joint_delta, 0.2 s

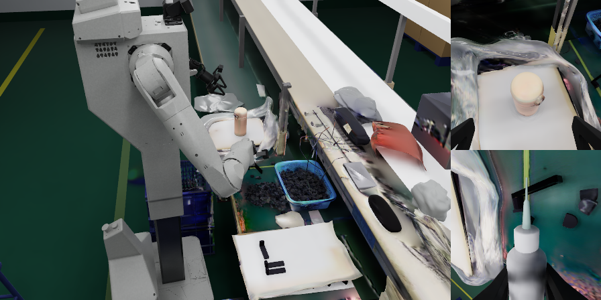R joints -30 -31 77 91 -116 -15 -32, 428 90 95, 19 58 -79, -7 -80 -60, 31. L joints -38 31 31 -118 21 33 35, 397 465 315, 76 -27 -60, -34 -94 -1, 89. Torso joints -100. Base. Head -5 64. Camera -69 -1538 1329, 19 80 -56, 97 -23 0

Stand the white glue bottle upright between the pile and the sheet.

R526441499553555557548469 L500500500500500500500501 B500500500
